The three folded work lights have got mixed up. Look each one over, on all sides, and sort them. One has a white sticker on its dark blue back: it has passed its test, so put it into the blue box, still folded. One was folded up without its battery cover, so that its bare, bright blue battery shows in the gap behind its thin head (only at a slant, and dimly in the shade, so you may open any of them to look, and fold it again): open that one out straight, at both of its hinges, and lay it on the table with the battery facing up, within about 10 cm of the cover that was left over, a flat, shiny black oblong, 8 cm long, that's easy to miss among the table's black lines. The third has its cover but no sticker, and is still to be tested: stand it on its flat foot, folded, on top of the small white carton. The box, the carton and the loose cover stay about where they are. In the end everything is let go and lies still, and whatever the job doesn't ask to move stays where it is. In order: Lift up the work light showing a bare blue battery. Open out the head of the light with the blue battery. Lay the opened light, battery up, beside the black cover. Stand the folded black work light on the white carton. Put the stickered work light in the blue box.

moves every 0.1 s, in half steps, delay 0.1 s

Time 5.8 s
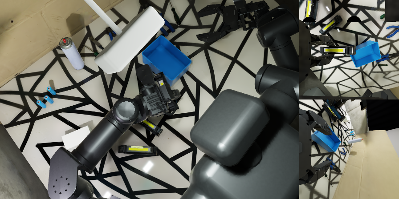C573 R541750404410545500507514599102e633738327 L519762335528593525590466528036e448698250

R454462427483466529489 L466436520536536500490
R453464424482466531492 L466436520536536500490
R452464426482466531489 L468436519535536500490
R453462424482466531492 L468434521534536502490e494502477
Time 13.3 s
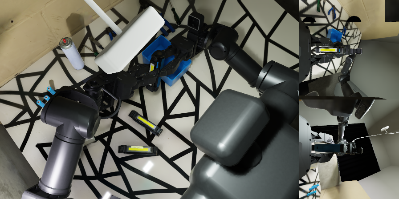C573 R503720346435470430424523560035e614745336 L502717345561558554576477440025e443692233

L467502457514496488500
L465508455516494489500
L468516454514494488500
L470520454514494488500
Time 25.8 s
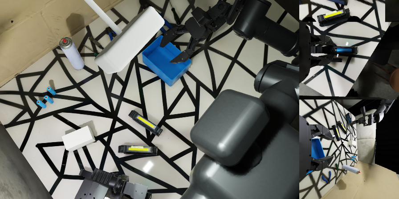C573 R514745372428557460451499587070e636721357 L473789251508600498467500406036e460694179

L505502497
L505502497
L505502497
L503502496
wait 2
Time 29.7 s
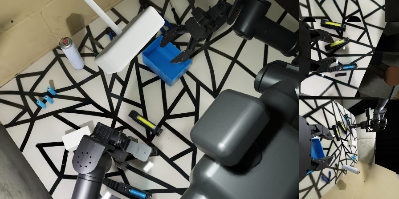C573 R514745372428557460451499587070e636721357 L481774285516598492455500411063e453714211

L528528625495512493500
L526526616495512493505e510496636
L523524610495510493500e512480628
L509518583496508497500
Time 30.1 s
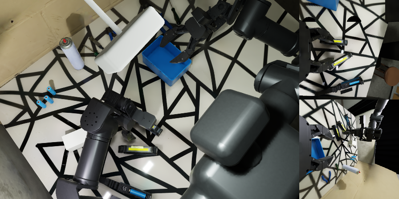C573 R514745372428557460451499587070e636721357 L488780310521597488447501415068e455719239

L508516558
L501510529
L501504508e495484515
Le491484504
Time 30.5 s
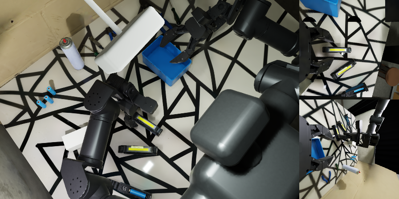C573 R514745372428557460451499587070e636721357 L490782320522597486445501417069e457717252

L494500497
hold
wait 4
L507524497498502500500
L511548496
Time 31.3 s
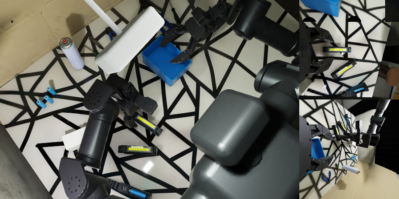C573 R514745372428557460451499587070e636721357 L490783320522597486445500417069e457716252

L516564491498504500500
L516566489e505504507
L514554490e501496508
L505538493
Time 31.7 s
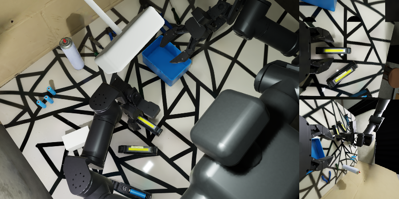C573 R514745372428557460451499587070e636721357 L493794319522596485443501418069e458718253

L502518498500500500460
L502506498500502500460
L500502498500502500460
L498502498500500500460
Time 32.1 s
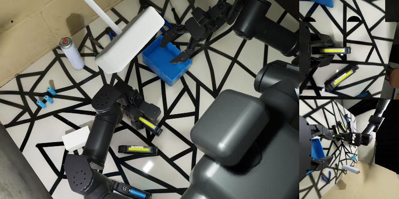C573 R514745372428557460451499587070e636721357 L493797318522596485443500418039e459718254

L498502500500500500466
L500502500500500500466
L500502500500500500466
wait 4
L500474500
L498448500
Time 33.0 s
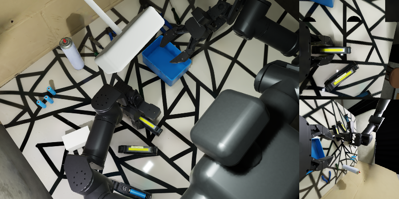C573 R514745372428557460451499587070e636721357 L493797318522596485443500418035e458717253

L491434503511506504490
L481436505521510510490
L475446502526514513490e463458459
L471452501532516516490e464456451
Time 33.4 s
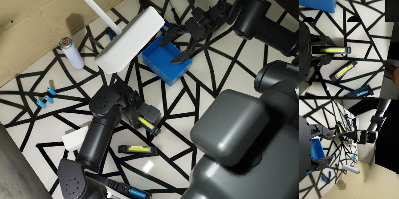C573 R514745372428557460451499587070e636721357 L490787318517598492440504420035e454714248

L462456495535520521490
L463458493539522519490
L464456496541522520490
L462454495541522522490
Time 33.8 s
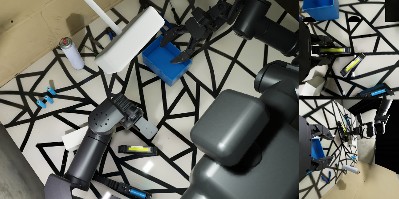C573 R514745372428557460451499587070e636721357 L482779317503598517428514432035e448707235

L467454494539522521490
L465456494539522521490
L465456494541524520490
L465458490539522519490
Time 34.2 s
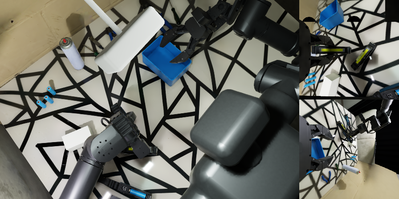C573 R514745372428557460451499587070e636721357 L473771317493589546416519449035e446702216

L465460490539520521490e522484398
L469460490539522521490e531482398
L470462488537522519490
L467460490539520519490
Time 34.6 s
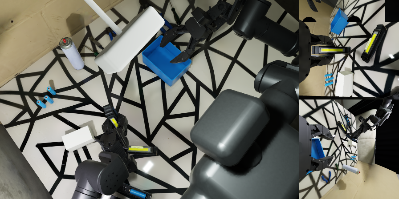C573 R514745372428557460451499587070e636721357 L465763316490570571406517469035e451698196

L465462490539520519490
L470466486537520519490
L468468486537518519490
L466470488536518517490
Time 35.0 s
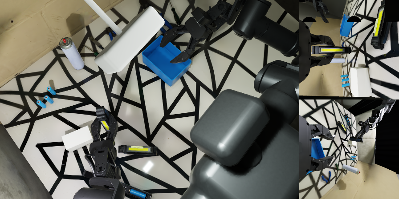C573 R514745372428557460451499587070e636721357 L458755315492548588401509486035e458692181

L470482488526514513490
L475488491519508509490
L489492496511504504490
L494496499
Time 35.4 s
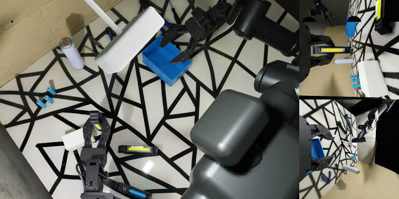C573 R514745372428557460451499587070e636721357 L452751313499527596400500499035e461690176

L500496500
L502494502
L502494502
L502494502
L502494502
L502496502
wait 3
L475500491500496500505
L449502481500492500500
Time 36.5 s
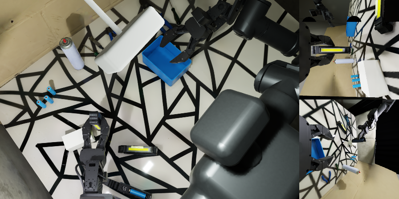C573 R514745372428557460451499587070e636721357 L451750313499526597400500499035e461690176

L411508466498484502500
L390508458498480502500
L396512459500482502500
L411518466500486502500
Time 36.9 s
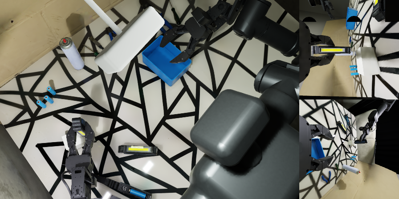C573 R514745372428557460451499587070e636721357 L434751306489526596401500488035e462688175

L451534479500492500500
L481546491
L501544496
L501534496
